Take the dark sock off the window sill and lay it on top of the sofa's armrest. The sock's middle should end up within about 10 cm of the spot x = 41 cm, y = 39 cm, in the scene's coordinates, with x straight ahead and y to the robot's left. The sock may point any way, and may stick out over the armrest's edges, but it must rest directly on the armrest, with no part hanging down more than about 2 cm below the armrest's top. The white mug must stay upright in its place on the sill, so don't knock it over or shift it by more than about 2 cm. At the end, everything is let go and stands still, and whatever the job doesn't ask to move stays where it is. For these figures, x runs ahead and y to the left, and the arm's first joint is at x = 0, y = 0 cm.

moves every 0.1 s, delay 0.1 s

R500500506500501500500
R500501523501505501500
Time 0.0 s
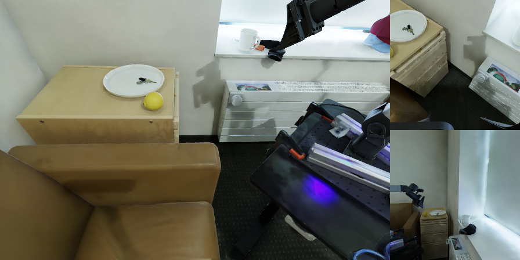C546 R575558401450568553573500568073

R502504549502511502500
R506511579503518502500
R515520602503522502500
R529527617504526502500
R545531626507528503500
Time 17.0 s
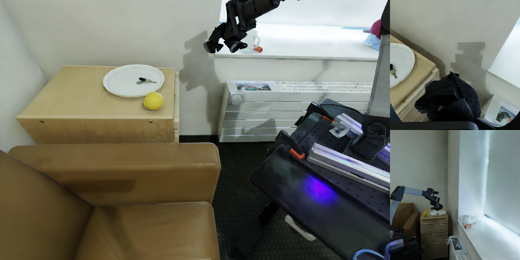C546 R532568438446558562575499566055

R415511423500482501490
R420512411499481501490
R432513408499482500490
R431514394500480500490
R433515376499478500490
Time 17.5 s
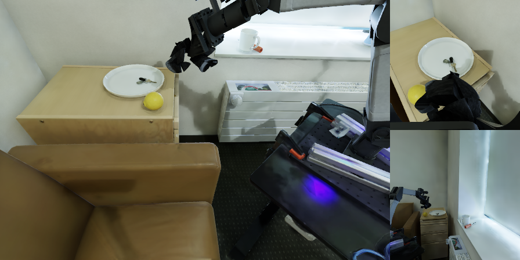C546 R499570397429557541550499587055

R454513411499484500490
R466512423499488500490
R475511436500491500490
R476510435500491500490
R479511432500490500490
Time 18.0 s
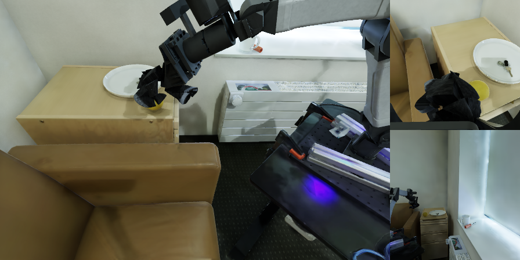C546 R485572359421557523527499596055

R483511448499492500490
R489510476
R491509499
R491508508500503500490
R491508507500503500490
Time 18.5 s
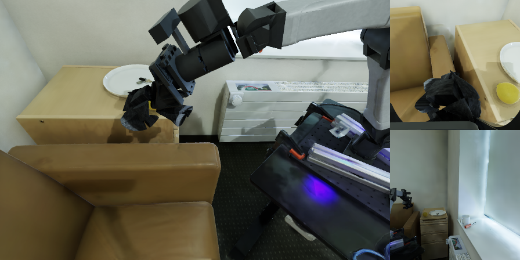C546 R483573344419557515518499598054

R491508506
R492508506
R494508505
R497506504
R498502502
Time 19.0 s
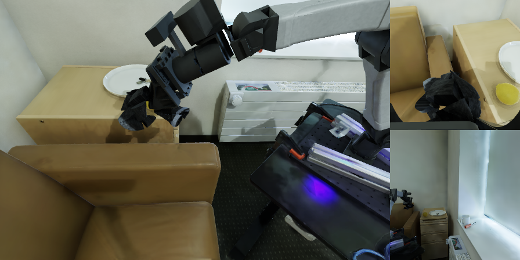C546 R481576345420557517520499598054

R499498500
R500497499
hold
hold
hold
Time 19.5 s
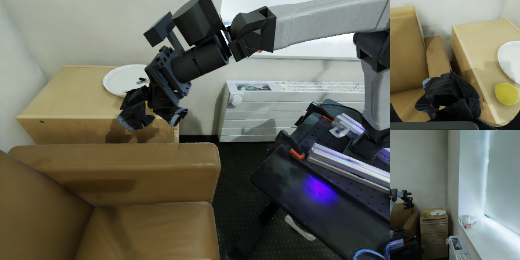C546 R480575346419557517521499598054

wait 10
R501512500
R500524500
R501536500
R502544501
R502544501
R500543502
R500544502
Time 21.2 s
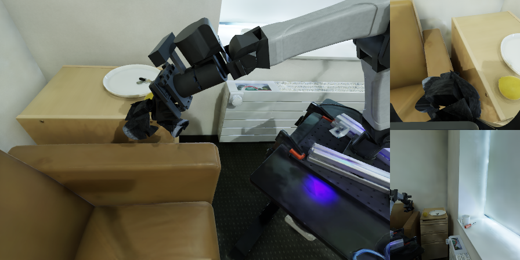C546 R482588346420557517521499598054

R501547502
R504549503
R506548503
R510546504
R512544505
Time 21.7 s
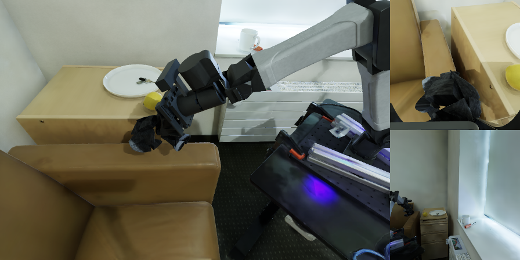C546 R485603346420558517521499598054

R517541506
R520538506
R522533505
R520525504
R516516504500499503490
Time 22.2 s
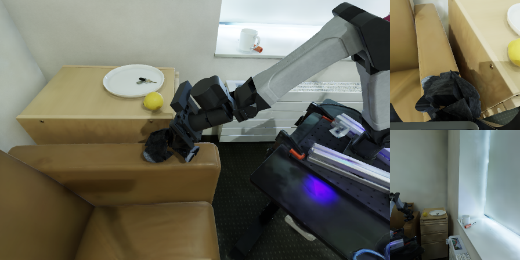C546 R493617347421559518522499598054

R509506503500499504490
R508504503500499503490
R509504502
R512507502
R513508502
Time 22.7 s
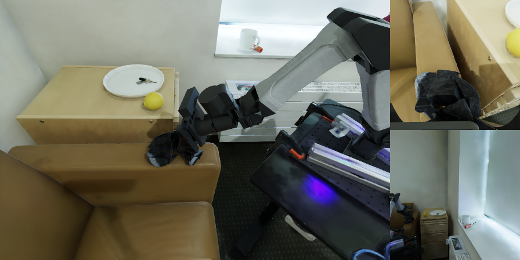C546 R495619348420556519522499598054

R514508502
R514508501
R513507500
R511505500
R509503500
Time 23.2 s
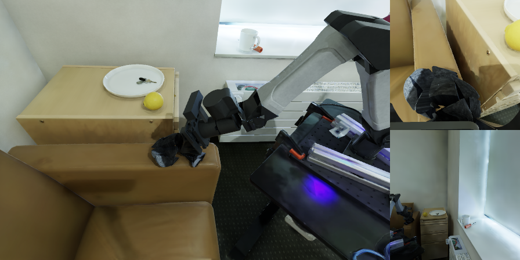C546 R497621348419556519522499597054

R509502500
R509502500
R509503500
R507501501
R506501501
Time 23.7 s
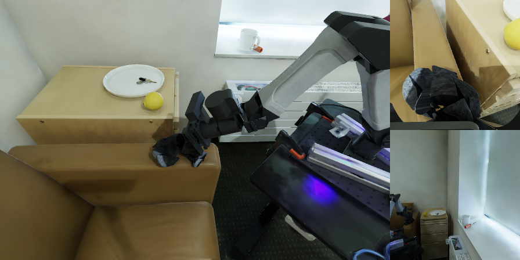C546 R498622348419556519522500597054

R504501500
R503501500
R502501499
R502501499
R502501500
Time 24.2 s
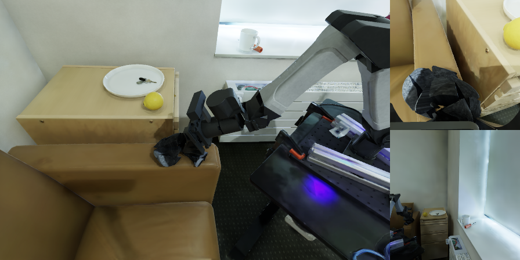C546 R499621348419556518521499598054

R502501500
R502502500
R501502500
R501502500
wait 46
R500500503
R499500506
R499500509
R499500510
R500500508
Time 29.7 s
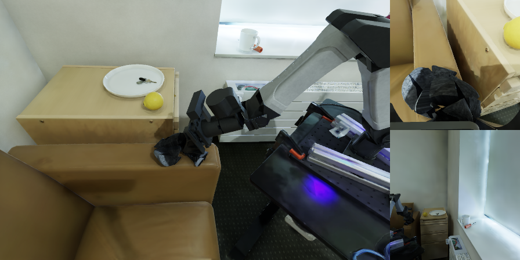C546 R499621350420557517521500598054

R500501505
R500501503
R500501502
R500501503
R500501503
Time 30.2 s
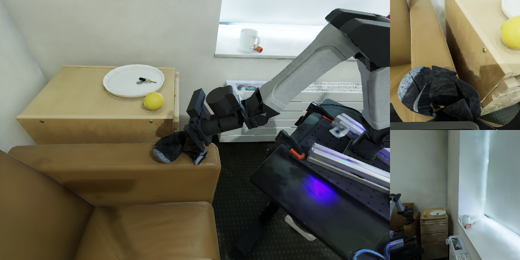C546 R499621350420557518522500598054

R500501502
R500501502
hold
hold
hold
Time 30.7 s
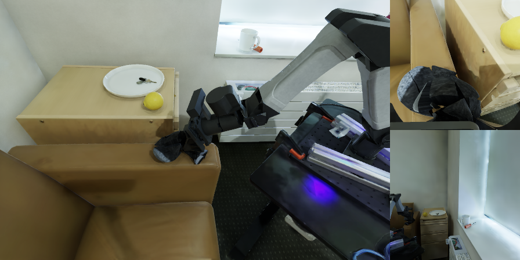C546 R499621351420557518521499598054

hold
hold
hold
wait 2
R500500500500500500521
R500500500500500500521
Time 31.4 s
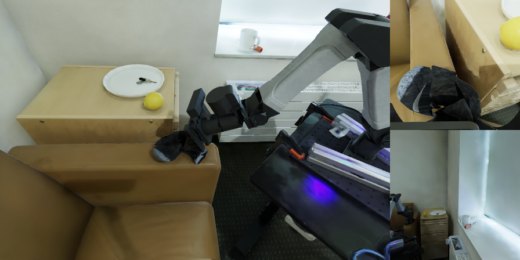C546 R499621351420557518521499598054

R500500500499500500520
hold
hold
hold
hold
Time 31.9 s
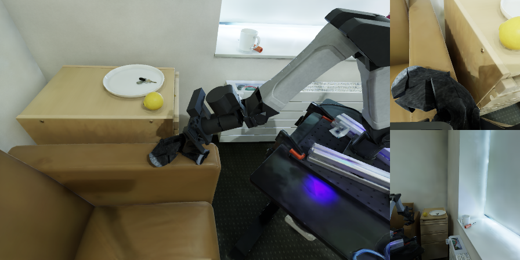C546 R499621352420557518521499598074

hold
R502489498
R504477498
R508467497
R509454497
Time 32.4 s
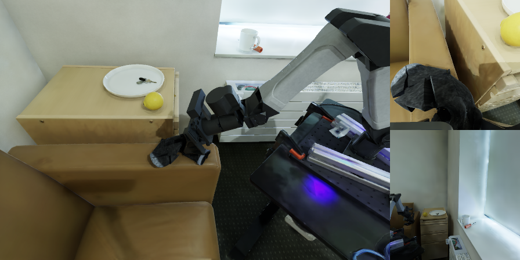C546 R501622351422560518521498598074

R512445496500500505500
R517448495500500504500
R525459493
R530468492
R534473492
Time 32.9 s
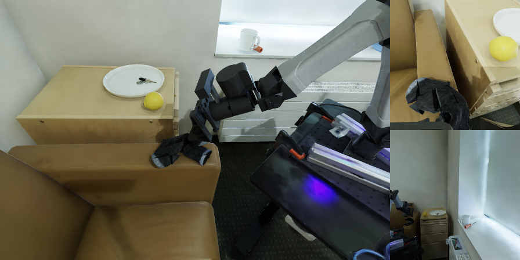C546 R506604351419557518521499598074

R535473491
R525479491
R516485492
R509493493
R509497494
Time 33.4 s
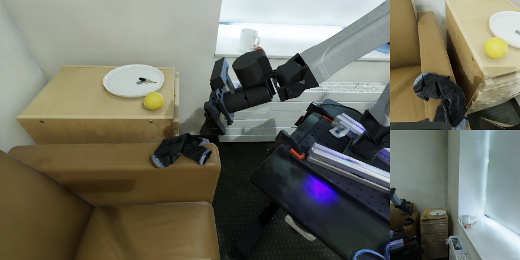C546 R512599350420557517520499598074

R509496494
R508495494
R506494496
R502492499
R500493501
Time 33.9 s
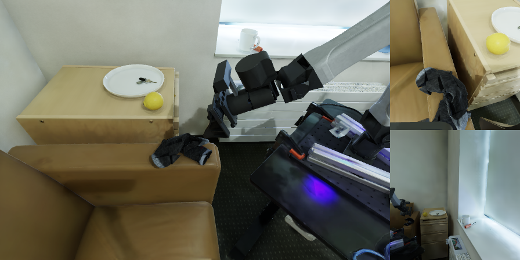C546 R514598348420558516520500598074

R500497502
hold
hold
hold
hold
